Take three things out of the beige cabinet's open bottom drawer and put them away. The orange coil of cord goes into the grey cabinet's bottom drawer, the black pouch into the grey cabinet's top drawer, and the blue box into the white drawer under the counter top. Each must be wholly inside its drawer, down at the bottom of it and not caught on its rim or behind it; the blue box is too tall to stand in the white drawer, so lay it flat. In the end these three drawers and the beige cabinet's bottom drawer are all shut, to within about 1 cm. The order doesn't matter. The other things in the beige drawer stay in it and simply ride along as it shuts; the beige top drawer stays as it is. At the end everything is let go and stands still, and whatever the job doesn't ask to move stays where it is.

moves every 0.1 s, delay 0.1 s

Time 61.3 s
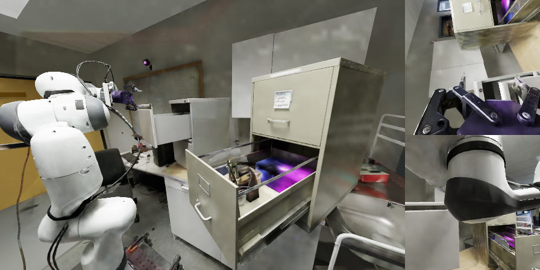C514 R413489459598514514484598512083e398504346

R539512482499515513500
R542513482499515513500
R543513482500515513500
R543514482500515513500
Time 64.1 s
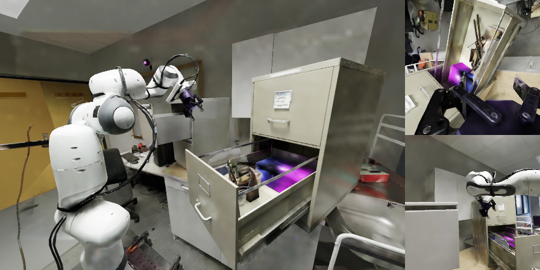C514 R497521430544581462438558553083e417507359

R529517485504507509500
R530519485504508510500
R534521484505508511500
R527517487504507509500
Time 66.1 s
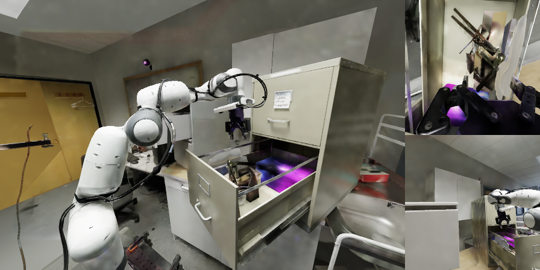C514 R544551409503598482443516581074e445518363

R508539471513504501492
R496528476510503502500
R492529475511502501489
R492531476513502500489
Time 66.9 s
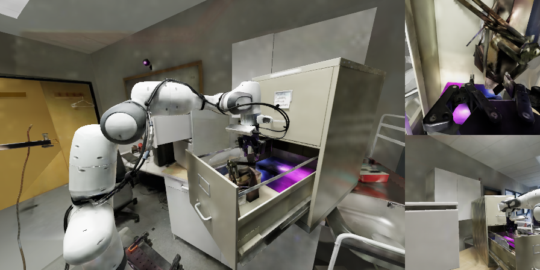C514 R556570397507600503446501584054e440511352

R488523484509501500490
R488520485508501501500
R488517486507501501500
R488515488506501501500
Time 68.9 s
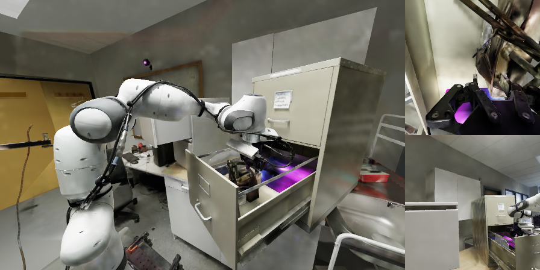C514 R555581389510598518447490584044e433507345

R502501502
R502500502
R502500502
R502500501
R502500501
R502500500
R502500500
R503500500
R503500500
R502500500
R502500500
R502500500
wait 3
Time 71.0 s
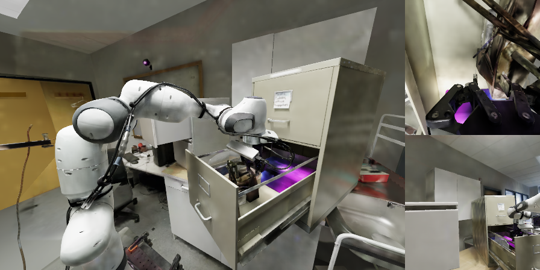C514 R555584389510598517448490585044e434508345

R492541499
R492531500
R493531501
R493529501
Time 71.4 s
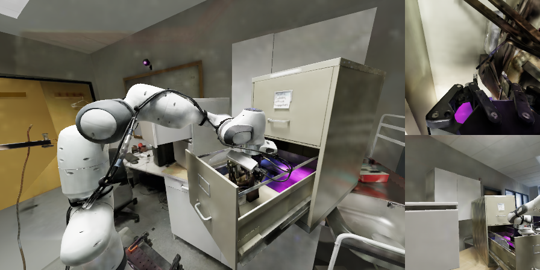C514 R555595388510598517448491585044e435508346

R493526502
R493524502
R491517507
R489512512
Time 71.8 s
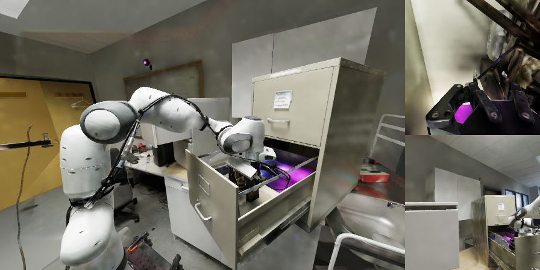C514 R554603389509598517448491585044e436509347

R493508513
R497505514
R504504513
R509503514
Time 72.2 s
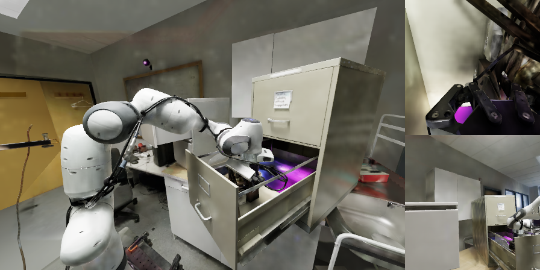C514 R554604391510598517447491584044e437509348

R509502514
R510501514
R509501513
R508500512
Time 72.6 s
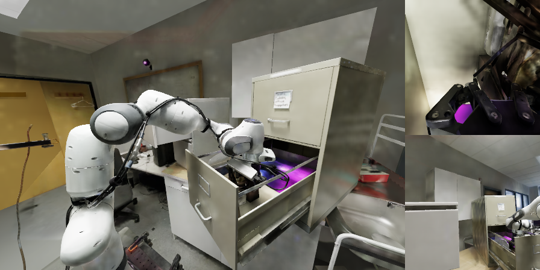C514 R557605393510598517447491584044e439510349

R507500512
R507500510
R506500509
R505499508
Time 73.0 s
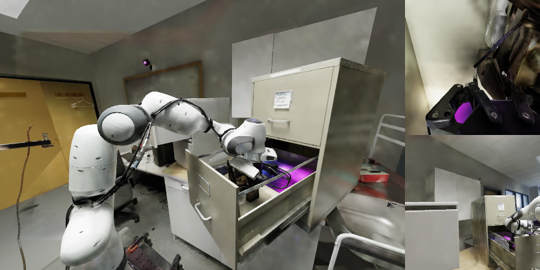C514 R560605395511598518447491584044e441512351

R502499506
R500499505
R498499503
R496499503
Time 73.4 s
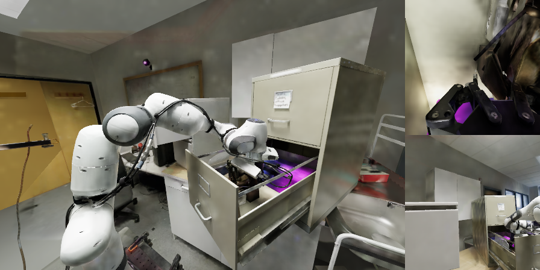C514 R562605396511598518447491584044e443513352

R496499502500501502460
R495499502500501502460
R496500502500501502460
R497500501500501501468
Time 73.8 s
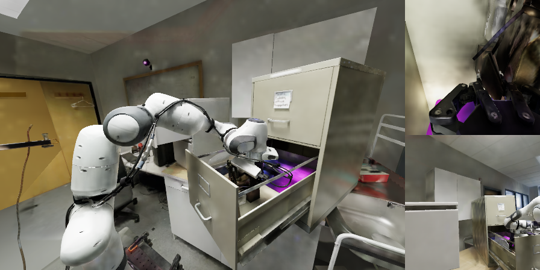C514 R562605397511598518447491584028e443513352

R498500501500501501476
R498501501500501501479
R498500501500501501479
R499501501500500500479
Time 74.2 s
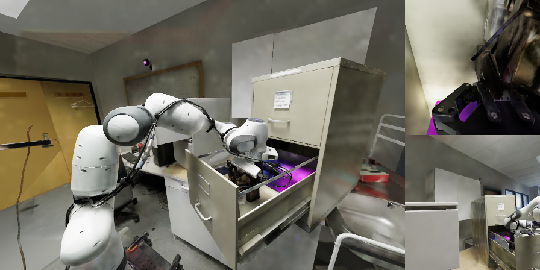C514 R561604397510598518447490584021e443513352

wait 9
R501487497
R502473495
R503454494
R504438492
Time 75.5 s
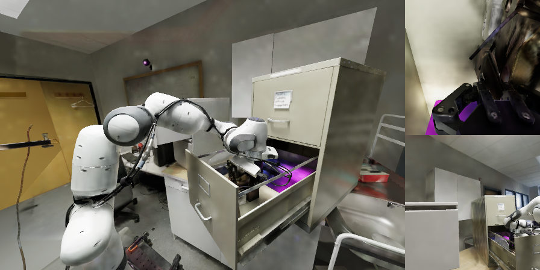C514 R561602398509598518447489584021e442512352

R503423491
R501415489
R498412489499497497490
R496412489500493495490
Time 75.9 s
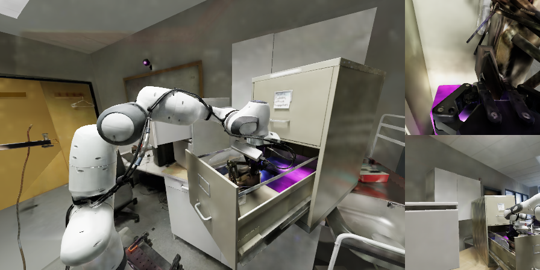C514 R561583398509598520446488583021e441511350

R492415490501489493490
R490416490502486491490
R484422495503484490490
R478427500504483490490
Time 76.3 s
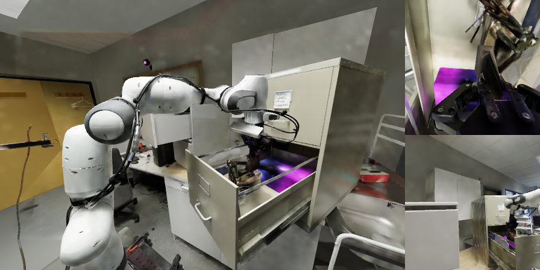C514 R559559398513596523438490578021e436509347

R469437511506482491490
R461444520507482491490
R459456524508484492490
R458467525508486493490
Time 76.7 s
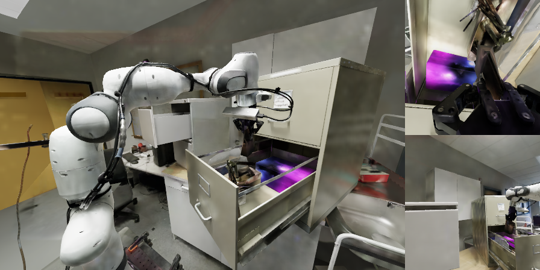C514 R551541403518593531425492566021e429506344

R458476524507487494490
R469484515506490495490
R471484516506491494490
R470483518507491493490
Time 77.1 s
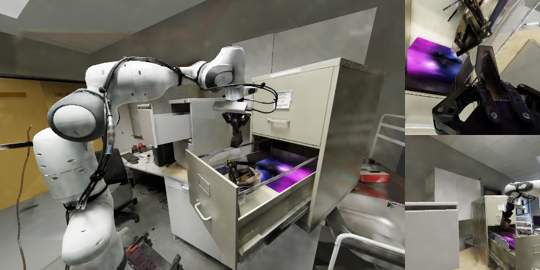C514 R540533412516590540417491555021e422504340

R466480522508490493490
R471483517507492494490
R470482516507491493490
R470481518507491493490
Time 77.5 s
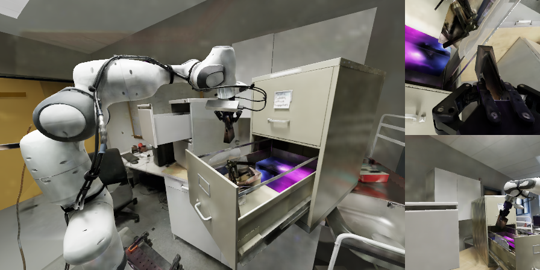C514 R532530419516588546413491549021e417503338

R466480521508490492490
R472483516507492493490
R471482517507492493490
R470481518507491493490
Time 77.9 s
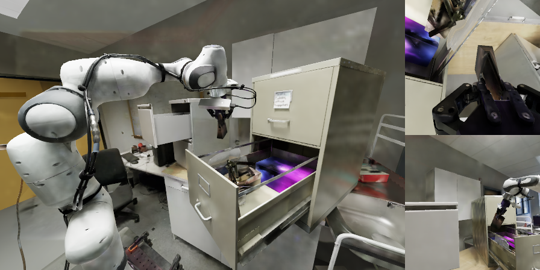C514 R523525426515584552409491541021e412503335

R467479522508490493490
R473482517507492493490
R473482517507492493490
R471481518508491493490
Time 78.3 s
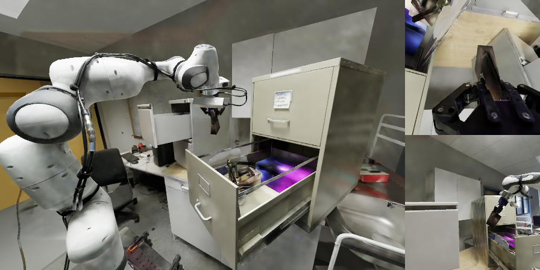C514 R513520434513580558405493532021e408503333

R468479522508490492490
R474483516507492493490
R473482517507492493490
R472481519508492493490
